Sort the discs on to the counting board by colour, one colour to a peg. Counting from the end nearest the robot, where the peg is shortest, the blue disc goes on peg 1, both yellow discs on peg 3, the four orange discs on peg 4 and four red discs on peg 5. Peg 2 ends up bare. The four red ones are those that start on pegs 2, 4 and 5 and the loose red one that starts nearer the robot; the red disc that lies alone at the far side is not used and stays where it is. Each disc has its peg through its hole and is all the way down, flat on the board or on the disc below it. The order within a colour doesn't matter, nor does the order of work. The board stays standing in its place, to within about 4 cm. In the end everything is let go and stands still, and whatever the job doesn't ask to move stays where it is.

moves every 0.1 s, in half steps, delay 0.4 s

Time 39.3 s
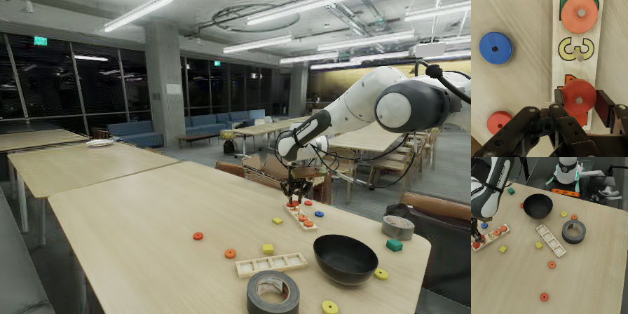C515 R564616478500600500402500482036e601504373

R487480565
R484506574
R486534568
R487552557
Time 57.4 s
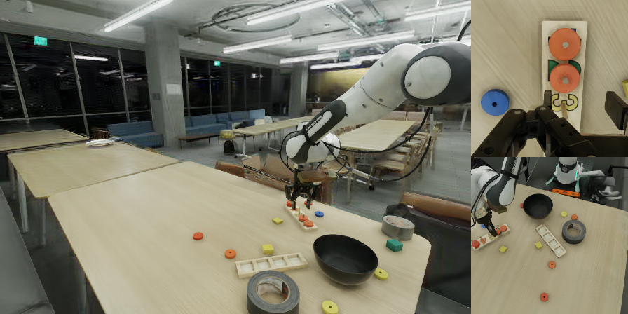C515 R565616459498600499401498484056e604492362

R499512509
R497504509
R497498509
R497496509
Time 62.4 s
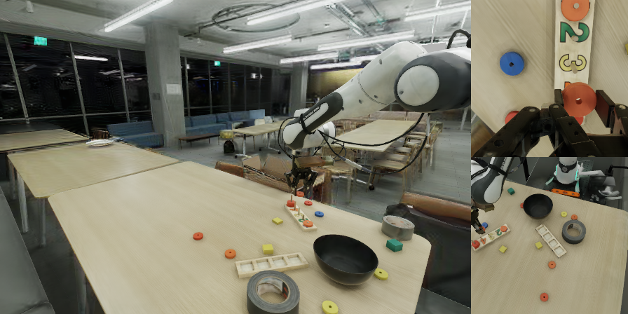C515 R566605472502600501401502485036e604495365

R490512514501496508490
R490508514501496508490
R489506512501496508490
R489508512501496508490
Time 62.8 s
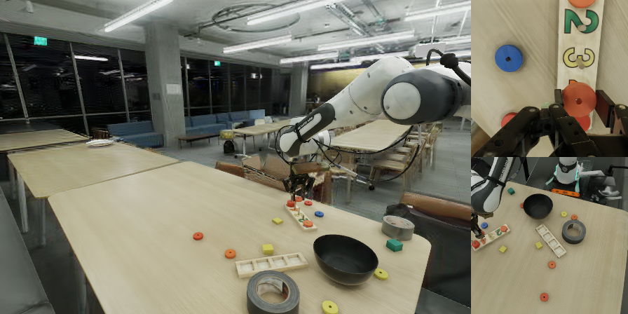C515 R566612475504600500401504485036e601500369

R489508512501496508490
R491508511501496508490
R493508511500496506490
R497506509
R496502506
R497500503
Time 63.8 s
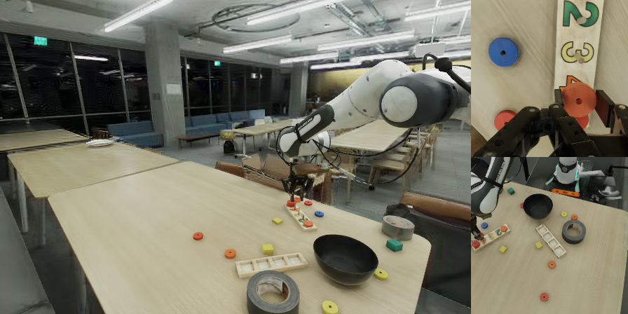C515 R565613477500600499402500482036e602502371

hold
R499502498
R497502499
R497502499
R499502498
R499502498
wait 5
R499504498
R499508498
R500512500
R502514499
R503514501
R503518501503502501490
R501520504
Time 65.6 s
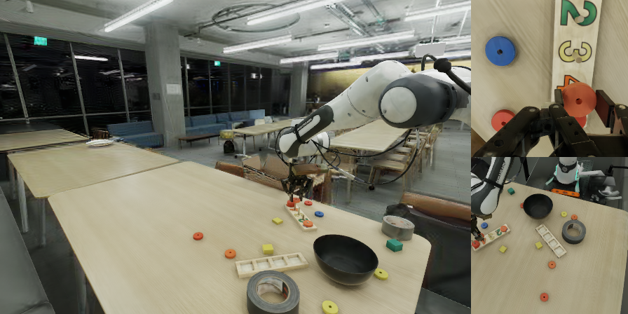C515 R564614477500600500402500482036e601502371

R503520503
R503516501
R503508503503502501490
R502502506
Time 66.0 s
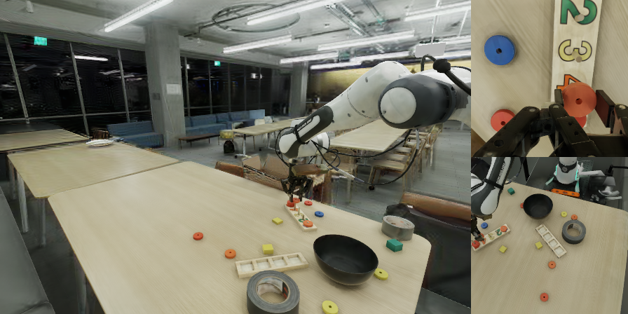C515 R564614477500600500402500482036e601503372

R500502506504500501490
R502502506
R502502506504500501490
R502504506
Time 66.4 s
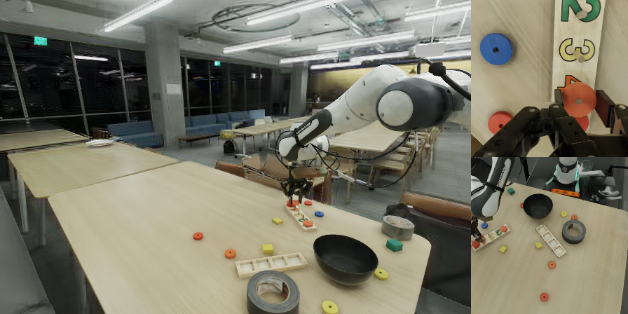C515 R564617478500600501402500482036e601504372

R502504506
R504510499
R504516494
R505520490497500499490
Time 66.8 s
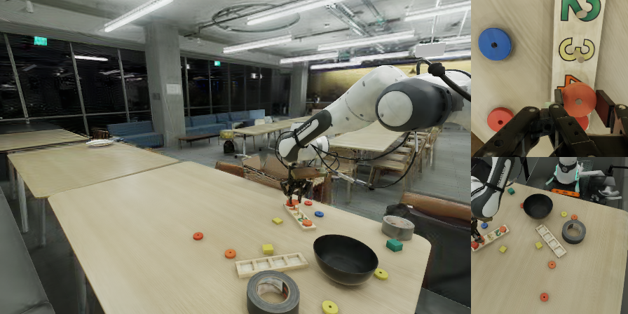C515 R563617479499600503402500482036e601504373

R506524486
R505524484496500499490
R505524482494500500490
R505524484
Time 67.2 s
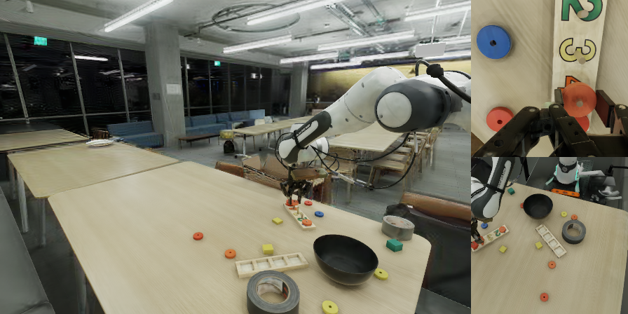C515 R564618480499600504402500482036e600505373

R505524488
R503516491
R504510492
R503504495
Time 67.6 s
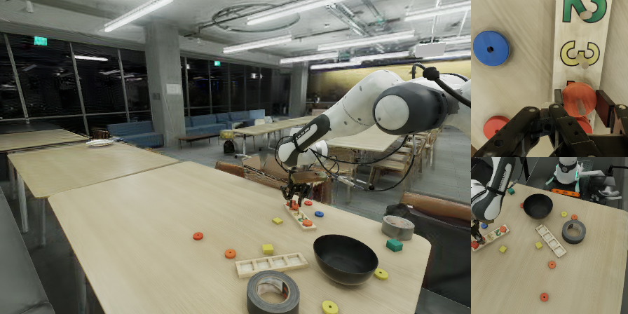C515 R564622478500600502402500482036e600506374

R503500495
R503500495
R503500495
R503500495
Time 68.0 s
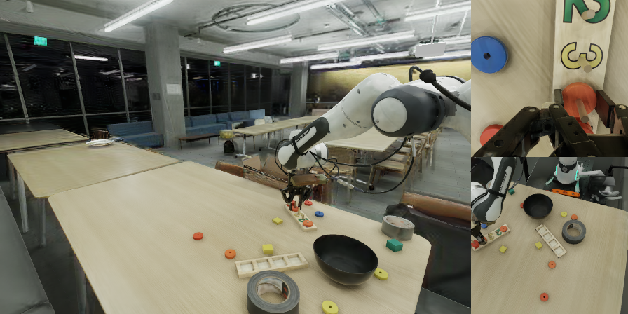C515 R564624477500600501402500483036e600507374

R503500495
R503500495
R503500495
R503500495
R503500495
R503500495
R503500495500500500520
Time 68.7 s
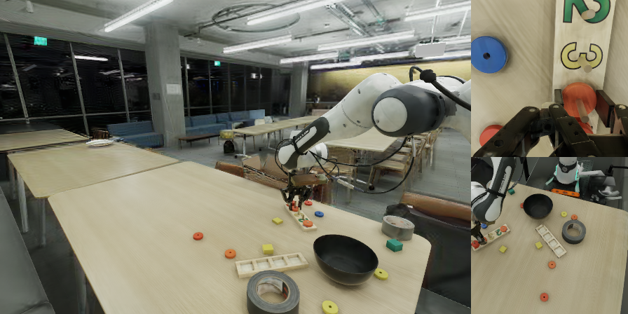C515 R564624477500600501402500482036e600507374

R503500495499500498520
R503486495499500498520
R500468500500500500512
R501432502
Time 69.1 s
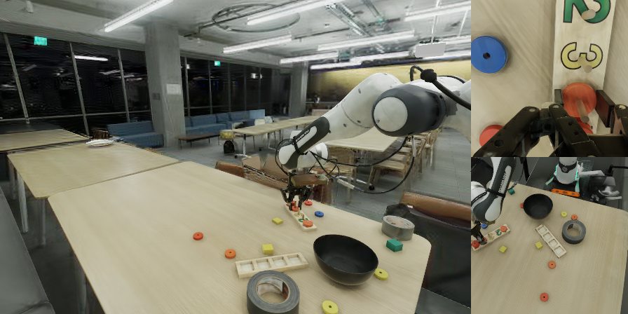C515 R564624477499600501402499482036e600507374

R501402502
R504392486
R510394472
R521418428496502495500
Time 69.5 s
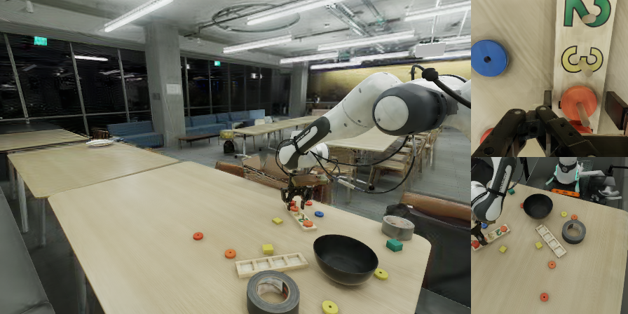C515 R564623477499600501402499482056e600506374

R527442388498502492500
R533478355497502490500
R533500342499504492500
R531534368502506493500
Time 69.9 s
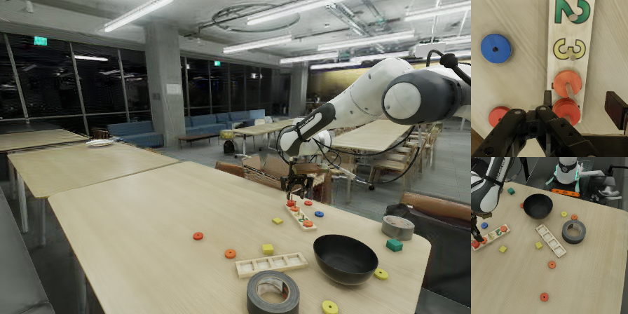C515 R563610476496600501402497483056e603499369

R530556398504508492500
R525564441504508494500
R519562475504506494500
R510548499504506494500
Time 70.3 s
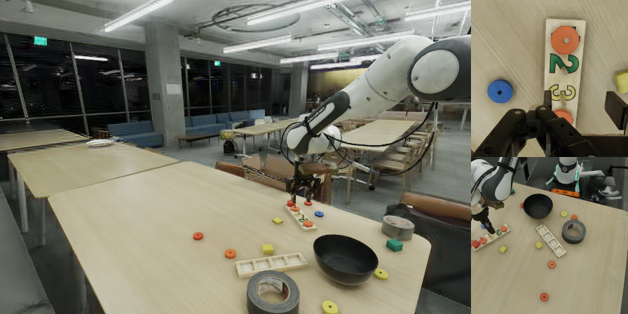C515 R565608458497600498402497482056e606489360

R502538514505506496500
R496530520505504496500
R492526521505504496500
R490516522503504497500
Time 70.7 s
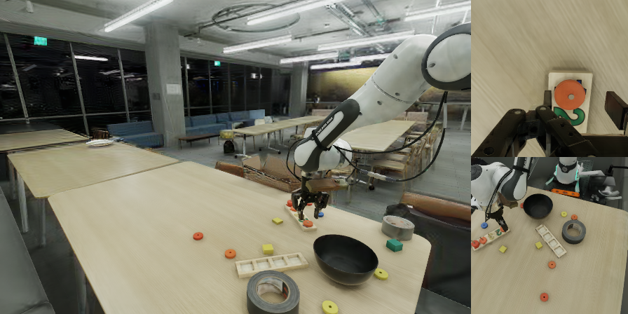C515 R569618445498600498402498483056e607486356

R490508522504504499500
R491502524504506499500
R491500524504506499500
R490500522504506499500
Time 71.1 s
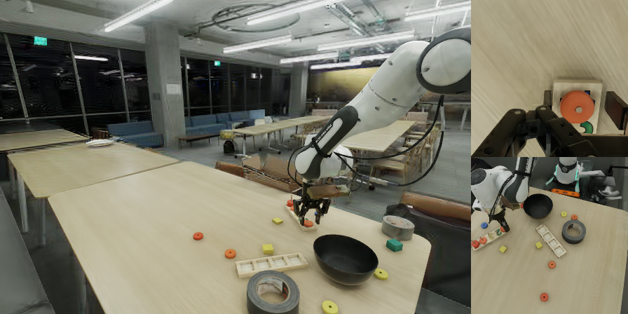C515 R570623445499600498402499483056e606487357

R490500522504506499500
R492500521
R493502517
R494502514
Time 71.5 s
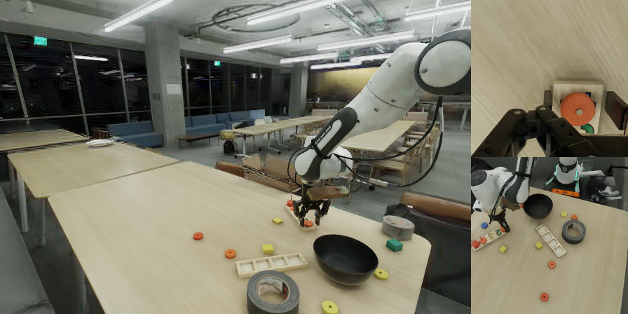C515 R570624445499600498402499483056e606488357

R499502509
R501500504
R504500501
R504498499
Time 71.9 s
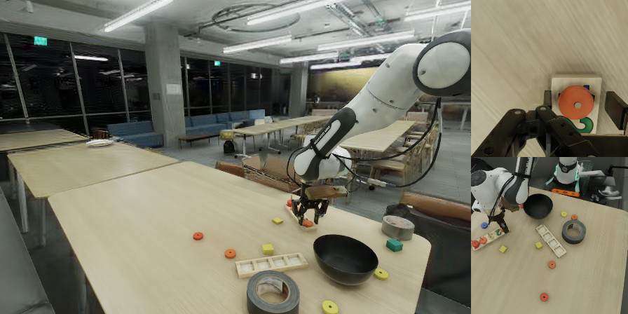C515 R569624446499600500401499485056e605488358

R504498499
R503498497
R503498497
R503498497
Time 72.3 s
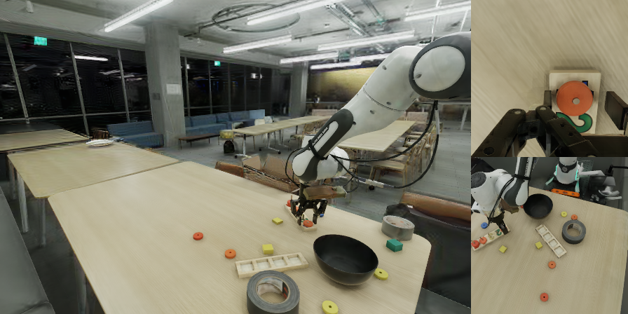C515 R568624448499600500401499485056e605489358

R503498497
R503498497
R503498497
R501498496
R501498496
R501498496
R501498496
R501498496
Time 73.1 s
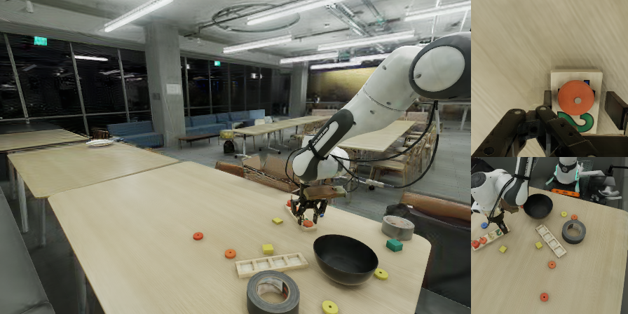C515 R569624448500600500401500485056e605489358

R501498496500500500464
R501498496500500500464
R501498496500500500467
R501498497500500500477
R501498497500500500484
R501498497500500500484
R501498497500500500484
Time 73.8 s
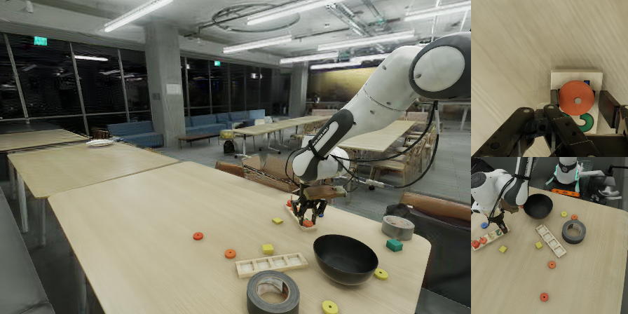C515 R569624448500600500401500485040e605489358

R501498497
hold
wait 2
R503486495
R503472491
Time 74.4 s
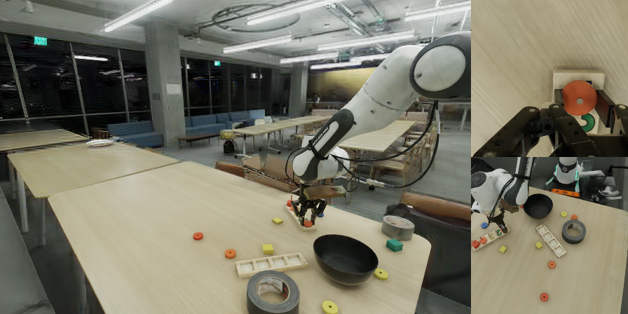C515 R569624448500600500401500485036e605489358

R504454492
R502440493
R499420511
R498408526
R490418573
R481432617
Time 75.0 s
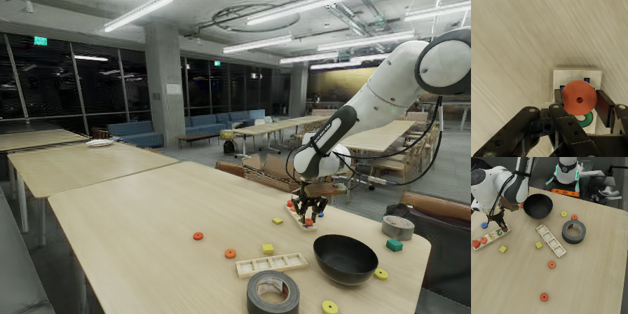C515 R569620447500600500401500485036e606487356

R476468647
R475502662
R474538647
R472560627496494501490
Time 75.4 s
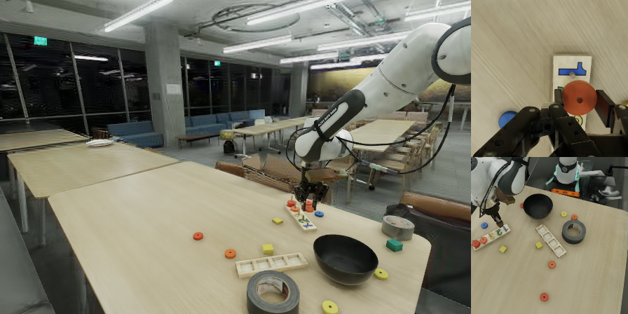C515 R569607450500600500401500485036e609484353

R470570590495494504490
R471568560496494506490
R473556540496494508490
R477544526496494508490
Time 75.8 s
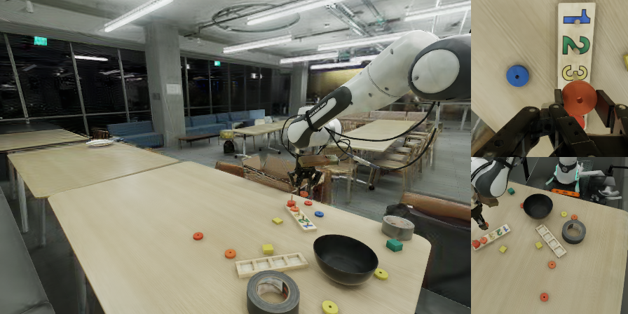C515 R568602468502600502401502487036e606490361

R478530524499494509490
R480520521499494509490
R481516519499494509490
R481514519499494509490
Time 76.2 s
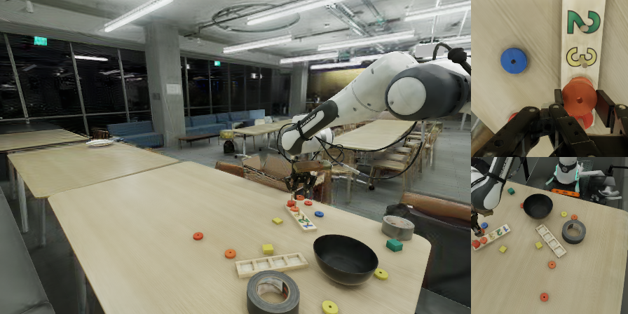C515 R567610474504600501401504487036e602498368

R481516519499494509490
R483516518499494509490
R487516517498496507490
R492512513
R494508508
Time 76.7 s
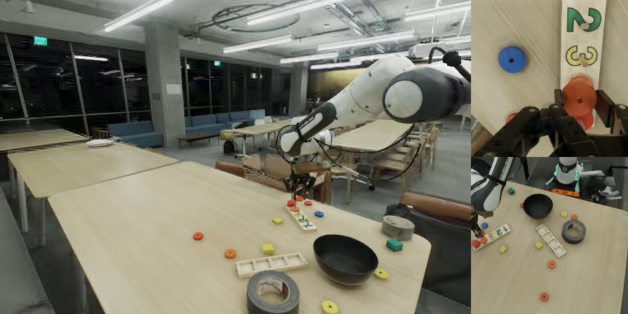C515 R567611475504600500401504487036e602500369

R495502504
R497498499
R499496496
R503496495
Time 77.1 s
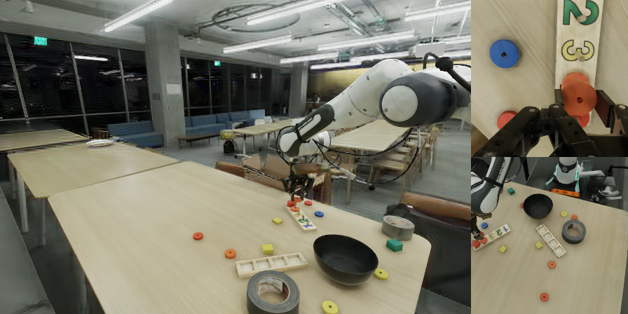C515 R565613477501600500401501485036e602502371

R503496495
R503496495
R503496495
R503496495
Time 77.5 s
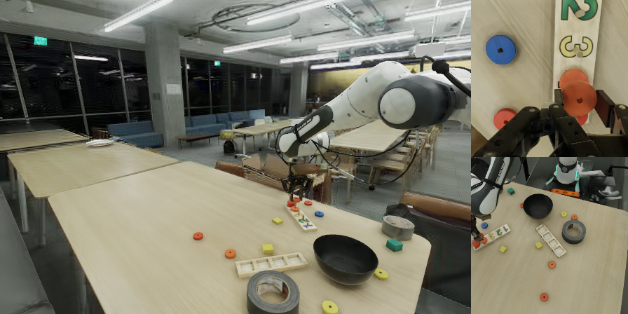C515 R564613478500600500401500484036e601503372

R503496495
R503496497
R503496497
R503496497
R503498497
R503500497
R503502497
R503502497
R503502497
hold
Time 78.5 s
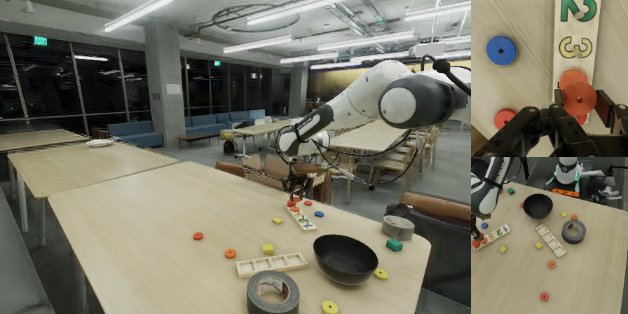C515 R564613477500600500401500484036e601503372

hold
R499502496
R498504494
R496504495
R497502497
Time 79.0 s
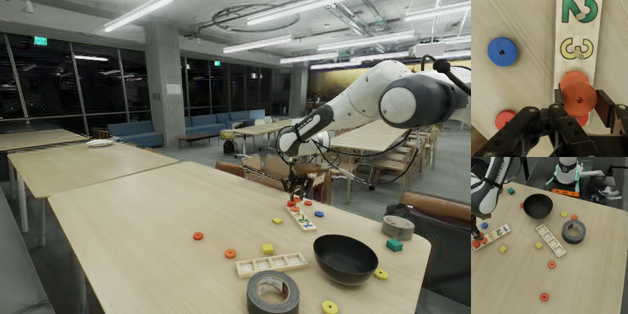C515 R565613477500600499401500485036e601502372

R496500499
R494500502
R494504502
R494508502
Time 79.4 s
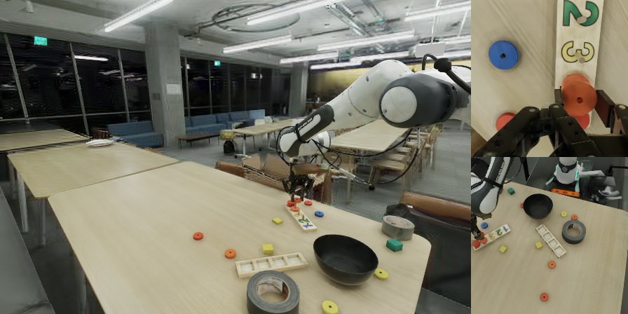C515 R565613476500600499401500485036e602502371

R495512504
R496516506
R496516508
R495518510
R495520512
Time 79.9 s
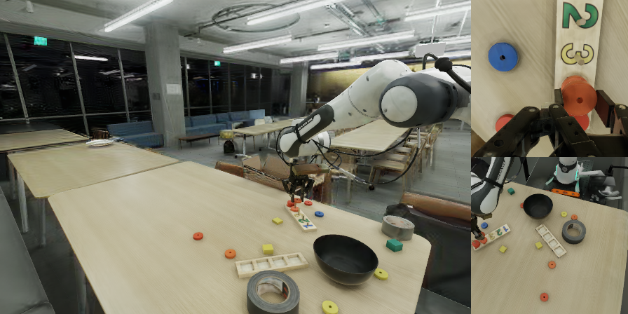C515 R565613476501600498401500485036e602502371

R494520514
R495522516505500503490
R494522519507500502490
R492524521507500502490
R493524523507500502490
R493524523507500502490
R492526526509500503490
R492526526509500503490
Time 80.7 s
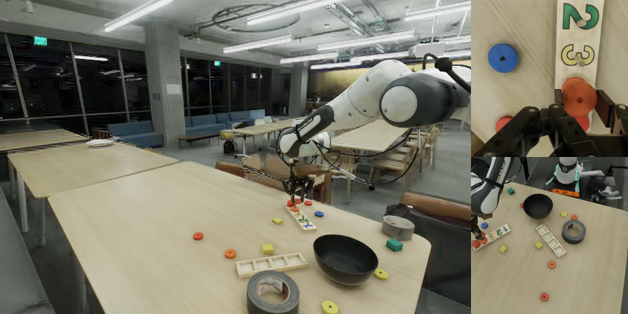C515 R565614476501600498401500485036e602502371

R492528526508500504490
R493532517
R494538513503500501490
R494544508
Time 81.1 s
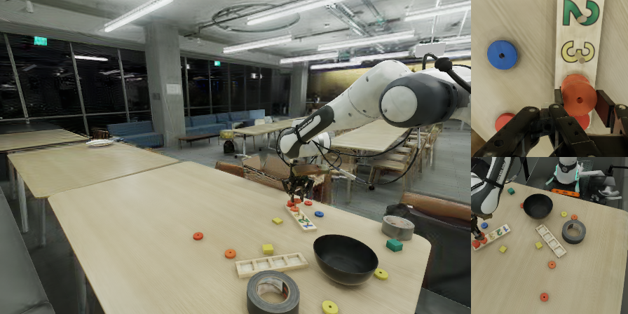C515 R565614477500600500401500485036e602502371

R496550506500500500490
R496556501
R497560499497500499490
R497560499
R497560499
R497560499
R497560499
R497560499
R497560499
R497560499
R497560499
R497552499
R497544497
R497536497
R497528497
R496520495
R496512495
R496504495
R494498496496500499490
R494498496
R494498496
R494498500
R494498502
